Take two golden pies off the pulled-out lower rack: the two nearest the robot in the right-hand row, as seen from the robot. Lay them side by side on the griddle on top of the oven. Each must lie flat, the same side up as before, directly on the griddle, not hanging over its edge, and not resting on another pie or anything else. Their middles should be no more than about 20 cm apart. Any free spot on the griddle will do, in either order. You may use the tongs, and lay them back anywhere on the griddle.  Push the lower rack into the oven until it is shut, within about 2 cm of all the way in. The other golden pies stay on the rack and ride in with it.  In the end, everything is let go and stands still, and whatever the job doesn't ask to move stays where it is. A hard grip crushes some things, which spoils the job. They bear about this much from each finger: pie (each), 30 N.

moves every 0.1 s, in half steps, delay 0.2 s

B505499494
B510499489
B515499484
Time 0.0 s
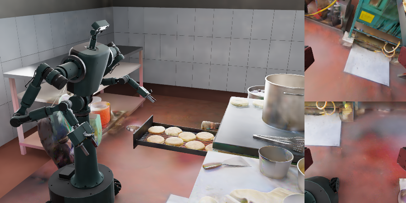C520 R414711622552584482466501406086e307673645 L502708814576559474488473404086e377680846 E500545

B518498482
B519498481
B519498480
B519498480
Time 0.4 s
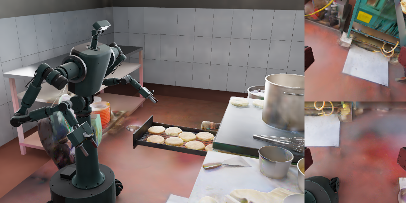C520 R414711620551584481464501407086e308673645 L506708810576559472486473405086e381680845 E500545

B519498480
B519498480
B519498481
B519498481
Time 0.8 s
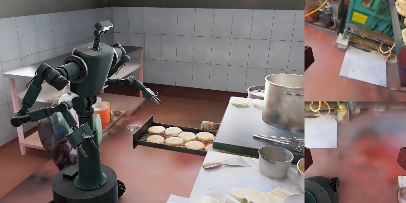C520 R414711616551584479460501408086e309673645 L514708801574559469482473405086e390680842 E500545

B519498480
B519498480
B519498480
B519498481
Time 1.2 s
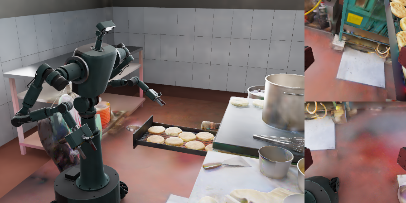C520 R414711612550584477457501410086e309673645 L521708794573559466478473406086e398680838 E500545

B519498481
B519498481
B519498480
B519498480
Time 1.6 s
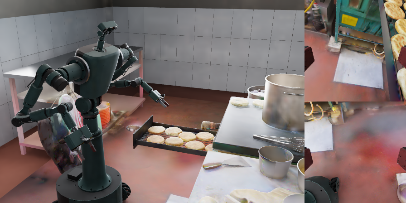C520 R413711608549584475453501412086e310673646 L527708786572559463475473407086e406680835 E500545

B519498480
B519497480
B519498481
B519498481
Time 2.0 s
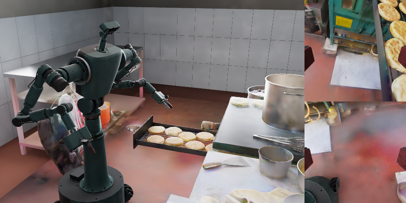C520 R412711604548584473450501413086e311673646 L533708777570559461471473408086e414680831 E500545

B519498481
B519498480
B519498480
B519498480
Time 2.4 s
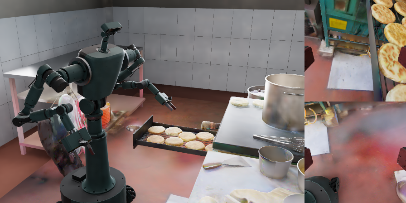C520 R411711601547584472447501415086e312673646 L538708769569559458468473409086e422680827 E500545

B519498480
B519498481
B519498481
B519498481
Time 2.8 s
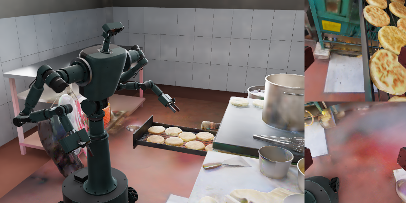C520 R410711597546584470444501417086e312673646 L544708760567559455464473411086e430680823 E500545

B519498480
B519498480
B514499486
B509499491
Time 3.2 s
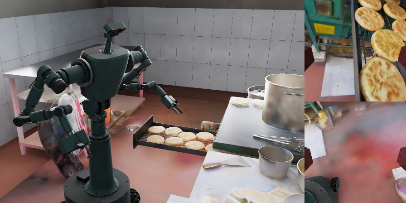C520 R409711594545584468441501419086e313673646 L548708753566559453461473412086e436680819 E500545

hold
hold
hold
hold
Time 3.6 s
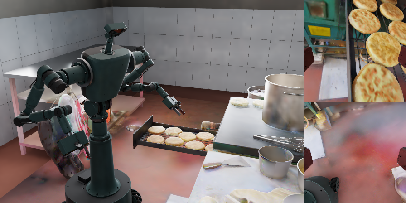C520 R408711591544584467439501421086e313673646 L551708747564559451459473413086e441680816 E501546

E601545
E601545
E554517
E511501
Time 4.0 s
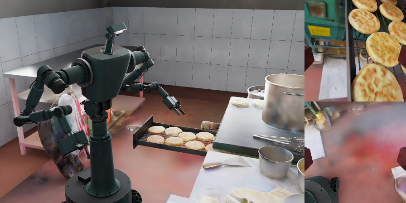C520 R408711591544584467439501421086e313673646 L551708747564559451459473413086e441680816 E511552

hold
hold
L498502492497502503500e505502503
L491504469490506509500e519508507
L478508442482510518500e537516512
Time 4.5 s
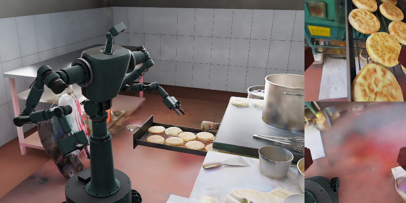C520 R408711591544584467439501421086e313673646 L551708746564559451459472413086e442681816 E520554

L467510420479514525500e555522515
L453510408476520532500e570526518
L439510404478524536500e584524520
L426510408481526541500e594522519
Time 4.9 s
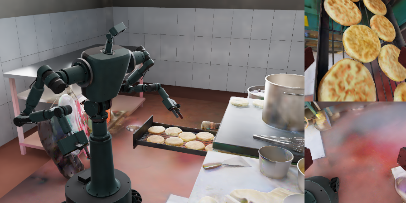C520 R408711591544584467439501421086e313673646 L545710733550560438458454422086e451684819 E520554

L418510423487528546500e601518517
L413508441495528545500e605512516
L412510460503528543500e602504513
L418510479508526539500e595498511
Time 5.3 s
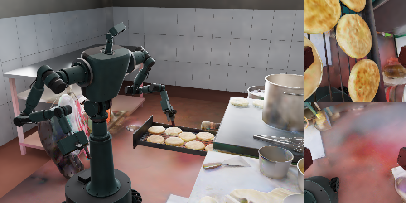C520 R408711591544584467439501421086e313673646 L530712716519562424462433436086e468688822 E520554

L432508496511520534500e584494508
L445508506511516528500e567490507
L461506510510512520500e552492505
L480504508507508510500e532494501
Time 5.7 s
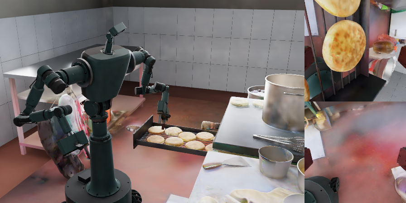C520 R408711591544584467439501421086e313673646 L512715710486566426473426439086e489688825 E520554

L494502502e510498499
hold
hold
hold
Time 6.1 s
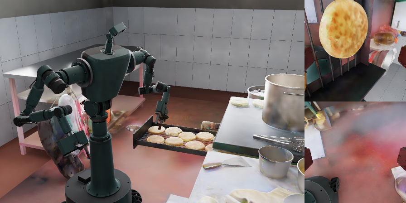C520 R408711591544584467439501421086e313673646 L507716712474568431476427436086e496687825 E520554

hold
L501510496
L501522491
L501524489
L501524489
L501524489
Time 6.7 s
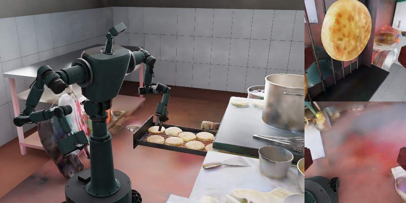C520 R408711591544584467439501421086e313673646 L507718711474568432476427436086e496687825 E520554

L500524487
L501514491
L500512492
L497518490
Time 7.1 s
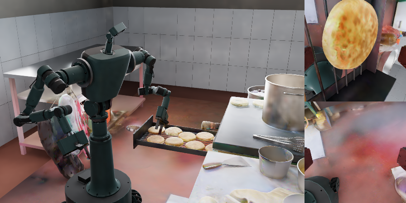C520 R408711591544584467439501421086e313673646 L507724708474568432476427436086e495689823 E520554

L494512487
L493502483
L495504483
L496510487
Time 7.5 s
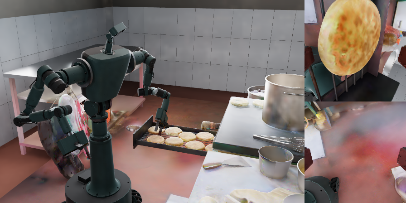C520 R408711591544584467439501421086e313673646 L506726706474568432476427436086e494690821 E520554

L496512489
L496512487
L497504490
L498494494
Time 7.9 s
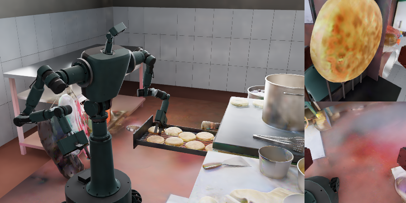C520 R408711591544584467439501421086e313673646 L505729703474568432477427436086e493691818 E520554

L499492496
L499492496
L499484498495500504494
L501476502491500505494
